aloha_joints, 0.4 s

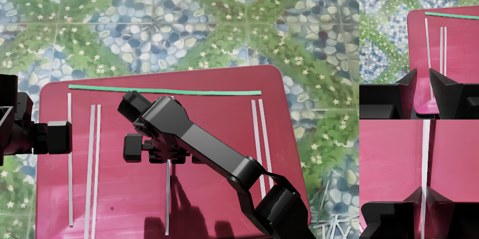R joints 47 139 123 -76 0 50, 315 32 33, -2 -2 -100, -5 -100 2, 5. L joints -1 86 76 -63 0 -1, 323 305 162, 30 1 -95, 1 -100 0, 20. Camera 39 14 957, 38 -1 -93, -3 -100 0
[-0.020, 1.494, 1.332, -1.100, -0.008, -0.026, 0.23, 0.821, 2.424, 2.152, -1.322, -0.004, 0.877, 0.06]

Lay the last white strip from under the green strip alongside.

[-0.020, 1.494, 1.332, -1.100, -0.008, -0.026, 0.24, 0.798, 2.353, 2.030, -1.259, -0.007, 0.850, 0.02]
